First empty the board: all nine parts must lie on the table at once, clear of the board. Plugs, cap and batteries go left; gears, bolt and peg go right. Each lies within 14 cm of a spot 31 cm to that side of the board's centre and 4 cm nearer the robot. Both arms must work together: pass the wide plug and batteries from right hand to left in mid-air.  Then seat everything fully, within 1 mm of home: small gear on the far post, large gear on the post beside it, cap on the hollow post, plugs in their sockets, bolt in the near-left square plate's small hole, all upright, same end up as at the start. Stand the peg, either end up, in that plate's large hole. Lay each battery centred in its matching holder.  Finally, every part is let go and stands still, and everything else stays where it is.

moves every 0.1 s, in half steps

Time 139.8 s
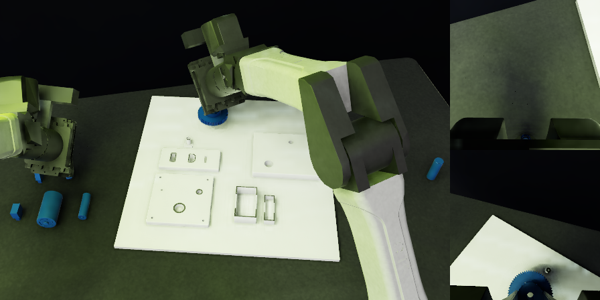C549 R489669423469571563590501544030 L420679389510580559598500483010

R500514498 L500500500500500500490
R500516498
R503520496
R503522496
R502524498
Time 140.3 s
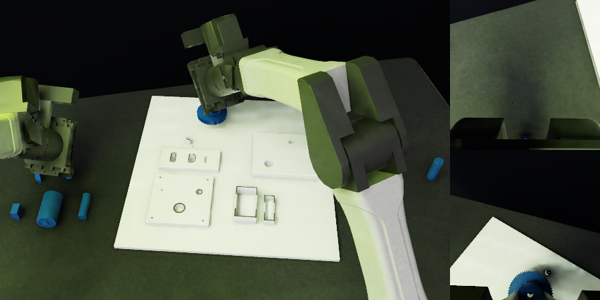C549 R488669423468570564590501544030 L420679389510580559598500483010

R502524498
R502524498
R502520498
R500514500
R502512500
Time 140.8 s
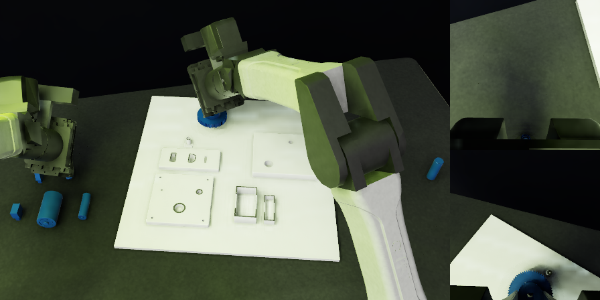C549 R488671423468571563590501544030 L420679389510580559598500483010

R502510500
R502510498
R502510498
R502508498
R502508498
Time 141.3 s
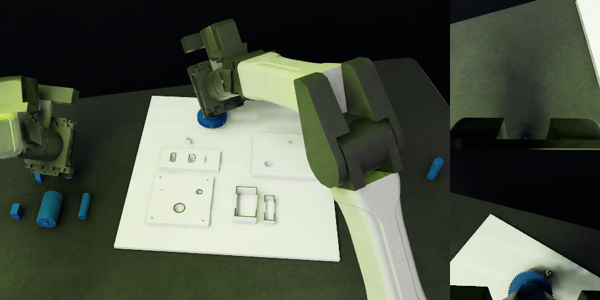C549 R488672423469571563590501544030 L420679389510580559598500483010

R502504498
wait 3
R500502500498500498490
R499504504497498495490
R499506504493498493490
R500504502491498492490
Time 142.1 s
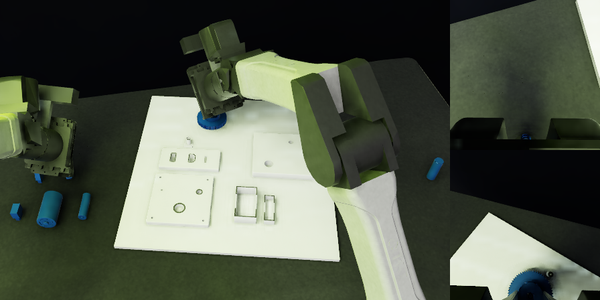C549 R488673424470573561590501544029 L420679389510580559598500483010

R500502500491498492490
R500500500493498495490
R500500500497498495490
R500502500
hold
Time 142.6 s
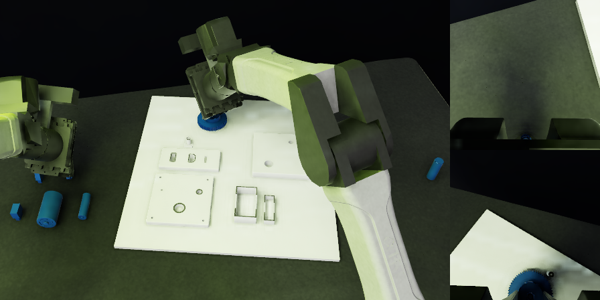C549 R488674424471576559590501544030 L420679389510580559598500483010

hold
hold
hold
hold
hold
R500498500500500500518 L500488500
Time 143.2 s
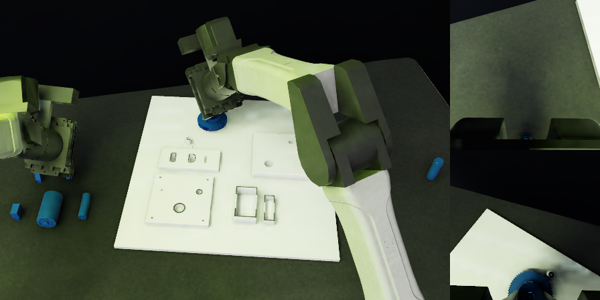C549 R488674424471576558590500544030 L420679389510580559598500483010

R500498500500500500518 L500478500
R500498500500500500517 L500454500
L501434496
R502490498 L515414499
R503482495 L529400500500502500490
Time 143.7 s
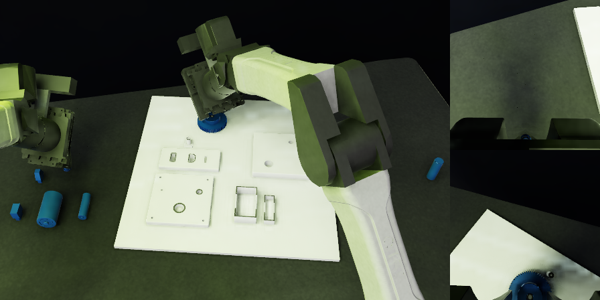C549 R488674424471576558590500545045 L420673391510581558598501482010

R503480495 L533406500
R506462491 L555430503500504498490
R506444489 L569456501496504497490
R508430489 L577474503494504499490
R523412484505504505500 L584486508494504499490
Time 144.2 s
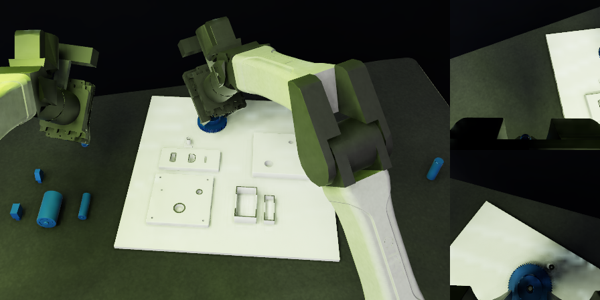C549 R490674421473579555590500545045 L432661395513579560597501477010

R539396479509506506500 L583500514494502499490
R552392476511508506500 L577516513492500498490
R571416469509510506500 L575522511490500498490
R590448469507512505500 L573518510492500500490
R602476467505514503500 L575512515494500499490
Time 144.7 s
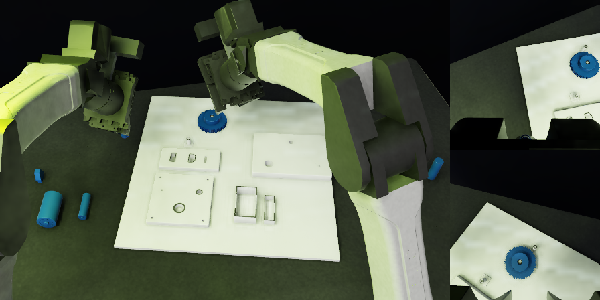C549 R499662415475577558591499541045 L450662400516579559596501473010

R573482480505510503500 L551506508
R564474486509508506500 L551508508494500499490
R564464488515508507500 L553510509494500501490
R576462476515508507500 L566512515494502501490
R560458487515506507500 L552514506494500501490
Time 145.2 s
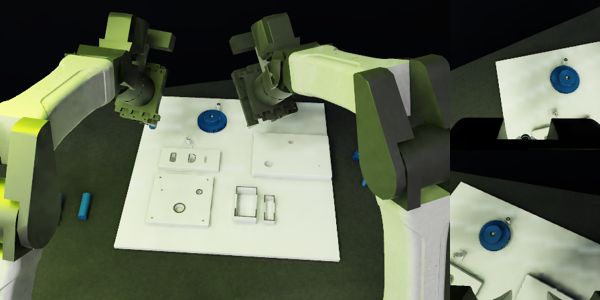C549 R514665409480579558594499534045 L462662405518578560595501470010

R563458492517506507500 L555518503492502500490
R564464488517506507500 L553522502492500500490
R576474474513506509500 L559524512494500501490
R558472483511506506500 L542522504494500501490
R562470486513506507500 L529532496491500502490
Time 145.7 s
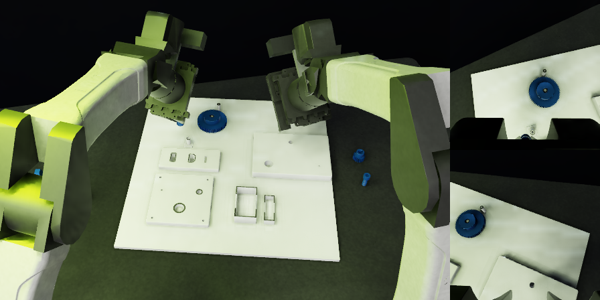C549 R528663405483577561596499528045 L474664409520578559594501467010

R563470482515506507500 L516538491491498502490
R573476470513506507500 L511544496494498501490
R559474481513504507500 L505538497494498501490
R560474485513506505500 L502530498
R563476482513504505500 L502524498
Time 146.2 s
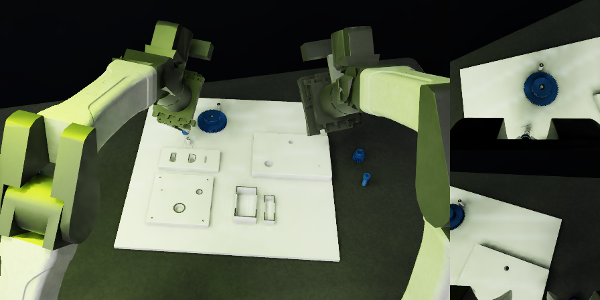C549 R541663401486576564597499523045 L476669408519580556594501467010

R573480470513506505500 L502520498
R558478477511504504500 L502518498
R557484479513504505500 L503520496
R551492481513500505500 L501522494
R550500475511500504500 L502522492
